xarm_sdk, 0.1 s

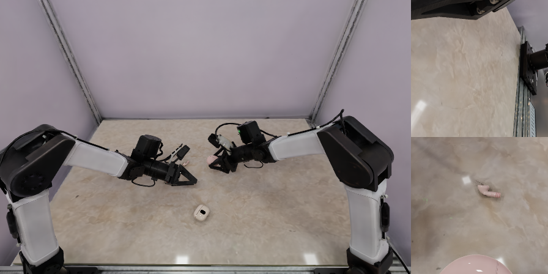R 378 -34 77, 23 80 -56, 95 -31 -6, 49. L 272 45 96, -13 -93 -35, -50 -24 83, 39. Camera -153 -16 674, 75 2 -67, 1 -100 -2
right.set_servo_cartesian([378.4, -34.3, 77.4, -173.9, -55.8, 66.8])
right.set_gripper_position(469)
left.set_servo_cartesian([271.6, 45.1, 96.5, 112.7, -25.9, -18.0])
left.set_gripper_position(376)

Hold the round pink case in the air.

right.set_servo_cartesian([362.4, -16.7, 111.1, -168.8, -64.4, 55.3])
right.set_gripper_position(55)
left.set_servo_cartesian([295.8, 48.4, 111.0, 109.6, -19.0, -10.0])
left.set_gripper_position(364)
